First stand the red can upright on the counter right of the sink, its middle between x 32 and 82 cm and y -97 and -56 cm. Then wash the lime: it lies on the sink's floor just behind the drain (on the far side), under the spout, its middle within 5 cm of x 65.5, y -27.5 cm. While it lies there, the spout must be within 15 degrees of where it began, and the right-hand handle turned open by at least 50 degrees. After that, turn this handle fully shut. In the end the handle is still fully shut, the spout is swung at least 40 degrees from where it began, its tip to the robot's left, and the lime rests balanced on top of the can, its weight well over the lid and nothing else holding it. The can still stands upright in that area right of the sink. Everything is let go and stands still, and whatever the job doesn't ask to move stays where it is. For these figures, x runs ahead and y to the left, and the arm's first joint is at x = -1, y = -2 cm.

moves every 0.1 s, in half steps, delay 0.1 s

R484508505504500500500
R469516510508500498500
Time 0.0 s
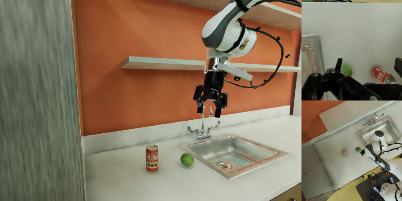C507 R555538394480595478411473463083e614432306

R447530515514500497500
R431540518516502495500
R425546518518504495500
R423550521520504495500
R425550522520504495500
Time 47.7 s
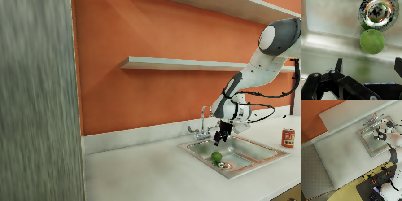C507 R607603482490596525418506443083e615471375

R493516482496522504500
R495512484498520504500
R499506488498514502500
R499506488498512502500
R499506488498512502500
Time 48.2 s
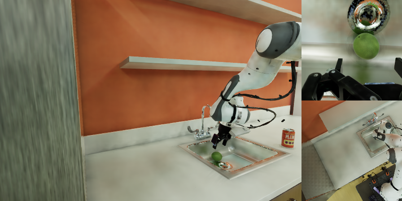C507 R605607480489597524412502452083e614473376

R497508486498514502500
R497508486498514502500
R499504488500512500500
R504500492500508500500
R506496492
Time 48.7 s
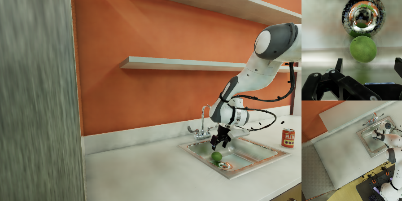C507 R604610479489597523410499457083e613474376

R506494494
R506494494
R506494494
R506494494
R504494494
R502492494
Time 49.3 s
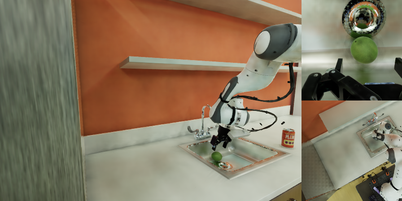C507 R604610479489597523409499459083e613474376

R500492494
R500492494
R500492496
R500494496
hold
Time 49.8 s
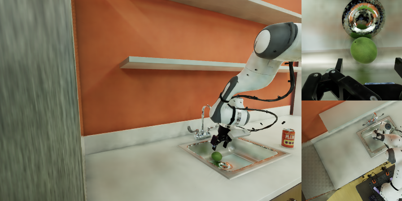C507 R604609478489597523409500459083e613473376

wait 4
R498516506
R496530508
R495550514
R493564518
R493564524
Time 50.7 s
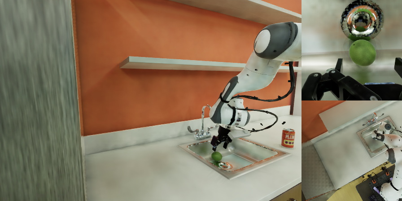C507 R604611477489597522409499459083e613474376

R494562532
R496554534
R496548536
R496542534
R496538532
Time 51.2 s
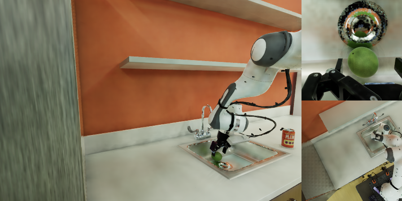C507 R603619477489597522409499459083e612479379

R498536530
R498536530
R498536530
R498530528
R500526526
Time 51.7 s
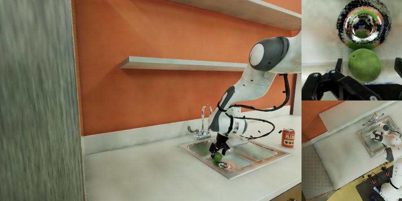C507 R603622479489597522409499459083e612483380

R499520524
R499518524
R499518522
R499518522
R501516518
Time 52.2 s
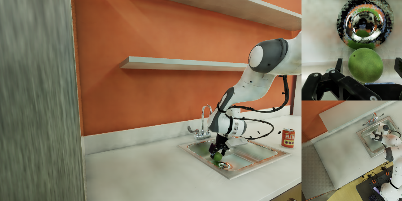C507 R602623480489597522409499459083e612484381

R501512514
R500508508
hold
hold
R500496498
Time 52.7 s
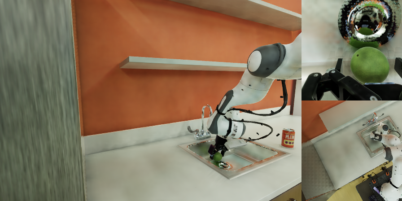C507 R602626482489597523409500459083e612488382

R502496496
R502496496
R502496496
R500496496
R500496496
R500496496
R500496496
R500496496500500500460
R500496496500500500460
R500496496500500500460
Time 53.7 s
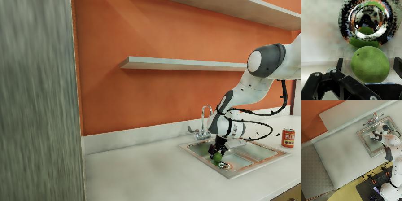C507 R603626482489597523409500459075e612488382

R500496496500500500460
R500496494500500500460
R500500494500500500460
R500500494500500500460
R500500494500500500460
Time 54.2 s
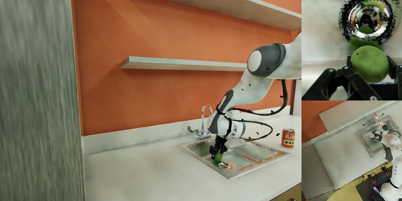C507 R603625482489597524409500459053e612487382

R500500496
hold
hold
hold
R502480496
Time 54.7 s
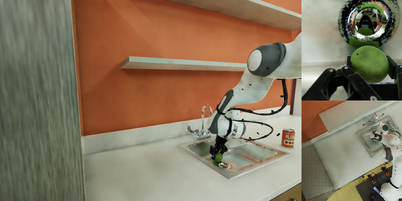C507 R603625482489597524409500459053e612486382

R504462492
R507436486
R509414481
R515402477
R518398473
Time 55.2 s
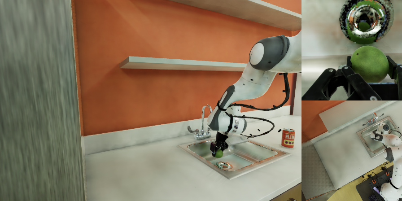C507 R603618481490596525409501459053e612481379

R526400468
R530402466
R538406468
R542408469
R550414473496498500490
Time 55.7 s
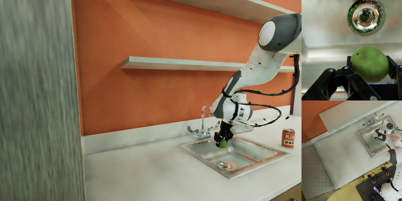C507 R608601477490596525408501461053e614467372

R555416477496500500490
R563422480496502500490
R567426484496504500490
R574434490498504500490
R578438491498504502490
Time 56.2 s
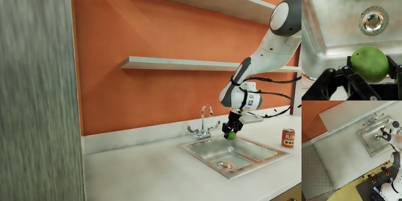C507 R619587474492596525406501465053e617458364

R580446495498504502490
R582450499498504502490
R582454503498504502490
R580456505498504502490
R581456511500504504490
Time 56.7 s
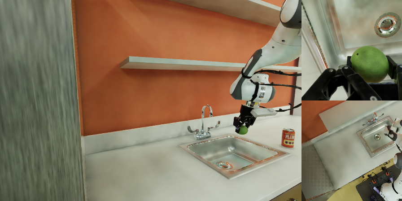C507 R635579472494597525404501471053e621453359

R583454515500504504490
R583454519500504504490
R584454523500504504490
R582454525500504504490
R582454525500504506490
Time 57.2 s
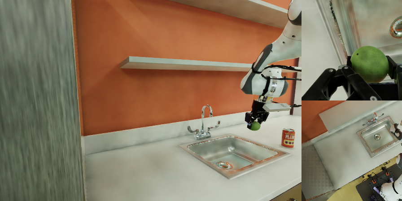C507 R652572471496597524403502478053e625452357

R584458525502504506490
R586460523502504506490
R586466523502504506490
R588470523502504506490
R588476525502504504490
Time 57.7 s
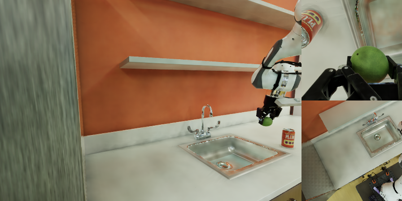C507 R668566470498597525401502485053e629452356

R590484527502504504490
R590492527502502504490
R584500529502502506490
R568504530
R556506531502498506490
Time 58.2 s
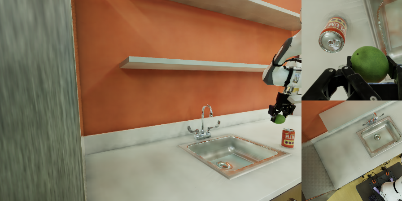C507 R685563468500597525400502491053e634453356

R546506531502498504490
R540504532
R536502532
R532502530502496504490
R524502531502496504490
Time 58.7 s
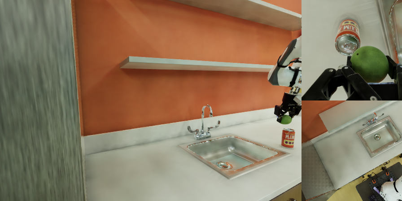C507 R692563468500597524400502494053e636456357

R522502529502496506490
R520502529502496506490
R522502527502496504490
R526504527502496504490
R520504527502494504490
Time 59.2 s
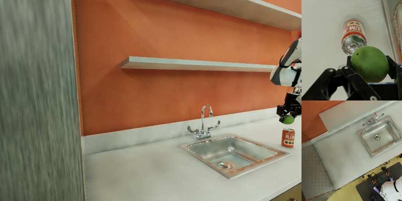C507 R696563468500597524400502495053e638457358

R514502529502494504490
R510502529504494504490
R506502530504494504490
R506502528504494504490
R506502528502492504490
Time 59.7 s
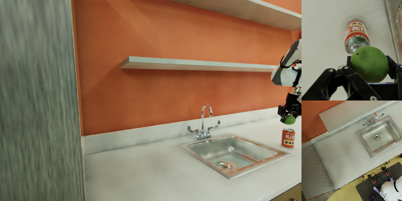C507 R697564468500597524400501496053e638458358

R508500528502494504490
R510494525
R509490519
R505488512
R502490504
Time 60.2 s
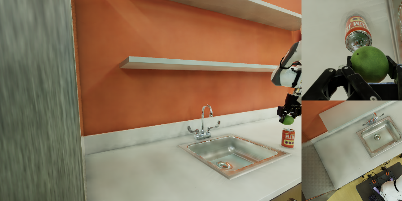C507 R698565472498597525400500493053e640461360

R498494498
R498498496
R498500494
R498500494
R498500494
R498500494
R498500494
R498500494
R498500494
R498500494
R498500496
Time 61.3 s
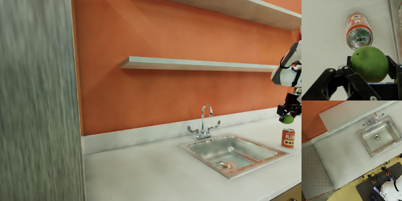C507 R698564472498597525400500493053e640461361

R498498496
R504510494
R509518489
R511524489
R514526493
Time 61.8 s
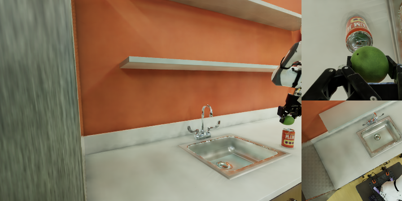C507 R698566471497597524400499493053e640461360

R512526499
R510526505
R511522509
R509524512
R509524514
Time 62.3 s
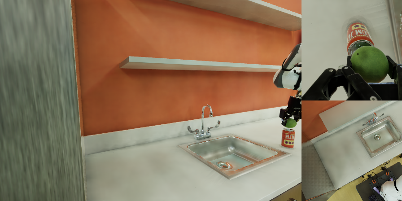C507 R699569468497597524400498494053e641461360

R509526514
R509522514
R509518514
R509512514
R507508514
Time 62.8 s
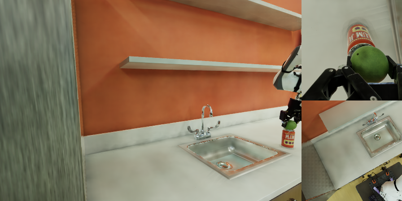C507 R699571468497597524400498493053e641462361

R505508514
R503506510
R502506508
R502504506
R500504506
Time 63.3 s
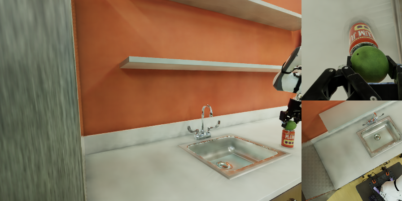C507 R700572469498597525400500493053e641463361

R500504504
R500504504
R500504504
R500504502
hold
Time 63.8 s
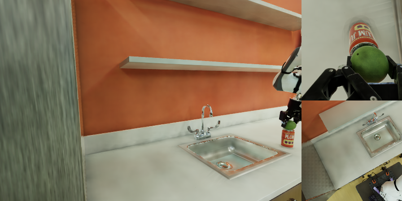C507 R700572470498597526400500493053e641463362

hold
hold
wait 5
R500502498500500500530
R500502498500500500530
R500502498500500500530
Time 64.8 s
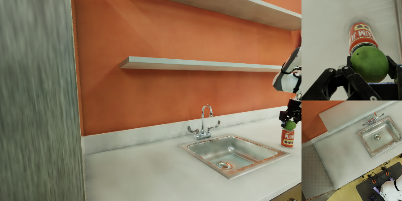C507 R700572470498597526400500493056e642463362

R500496500500500500523
R502466498502500498514
R504440494502500498505
R503418484
R500402472
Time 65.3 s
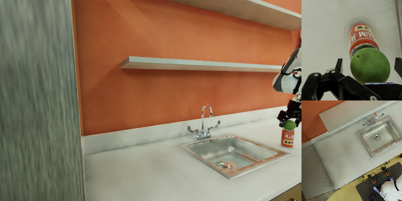C507 R700572470498597526400500493083e642463362

R498406466
R496418462
R492444464
R492468466
R490484467
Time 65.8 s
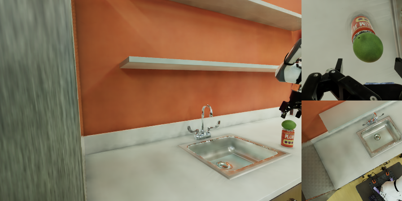C507 R702559470498596528400500493083e640459358

R490490469
R492490468
R492486470
R494486474
R495486480
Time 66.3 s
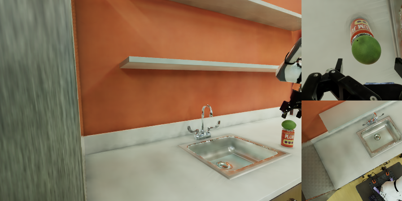C507 R701559468498596527400500493083e640457357

R495492488
R496498494
hold
R500504504
R502504506
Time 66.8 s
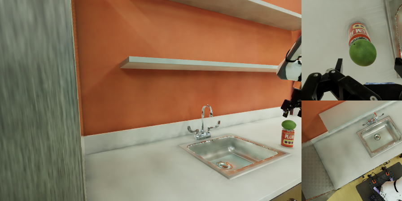C507 R700557465498597525400500492083e639455355

R504502506
R506502506
R506502506
R504502506
R504502508
R502502508
R487500515504498500500
R469498522506498500500
R444494531508496502500
R424492535510494501500
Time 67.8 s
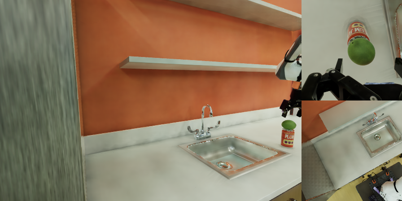C507 R698557467498597525400500492083e638455356

R410492535512494503500
R404490532512494505500
R403486528512496505500
R403484526512496505500
R405484526514496505500
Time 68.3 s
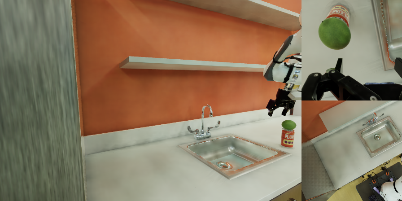C507 R684557475497595530401501487083e634454357

R405486526514496507500
R407488528512496507500
R407490528512494505500
R410492529512494505500
R410494531512496505500
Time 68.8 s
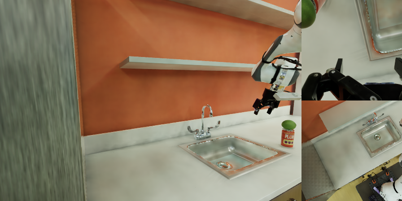C507 R667556483494593536401501483083e630453357

R412494531512496505500
R412496533512496505500
R412498535512496507500
R414500535512496507500
R414504535512496505500
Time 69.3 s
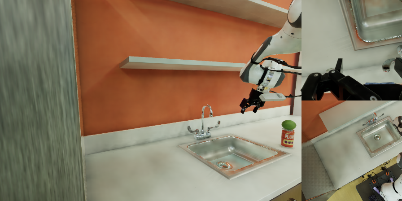C507 R650555490491591541402500478083e626454358

R414508533512496505500
R412510531512496505500
R412510529512496505500
R413510525512496505500
R413510521512496505500
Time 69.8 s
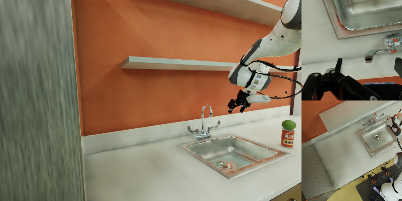C507 R634556496488588546403501474083e622455361

R413510515510496505500
R413510511510496505500
R420508501508498506500
R425506492506502504500
R435504480504508504500
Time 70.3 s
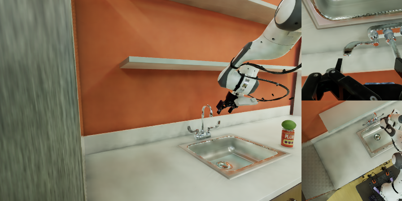C507 R617557499485585551405501470083e617456362

R438502472502516504500
R446500461500530502500
R449494451500542500500
R445492449500550500500
R435492452502554502500
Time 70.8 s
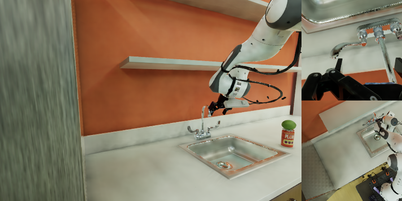C507 R606559496492584553401501484083e608454361

R434492460502554502500
R436494466502554502500
R441496477502554500500
R443502489500554500500
R452506499500550500500
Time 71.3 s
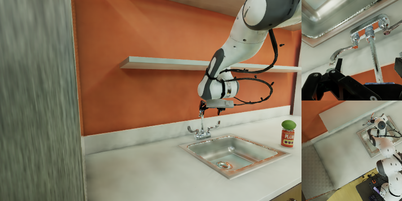C507 R593557490510584553402500519083e587454354

R458504508500544498500
R479494509500530496500
R492484504500518496500
R507470490500510496500
R517456475
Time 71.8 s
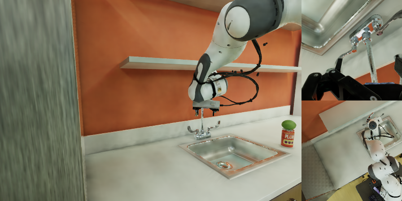C507 R586556489521584550408499539083e573457350

R518456467
R513464457
R507480457494500504500
R502490464492498504500
R500498470492498504500
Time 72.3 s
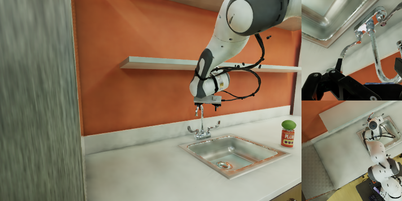C507 R589549487524582552409501541083e572455346

R499502476494498504500
R497502478494498504500
R497502480494498502500
R495500482494498502500
R495498488
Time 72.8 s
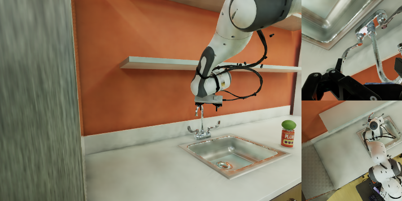C507 R589549485523583550409501542083e573453345

R498498494
hold
hold
hold
R500504502
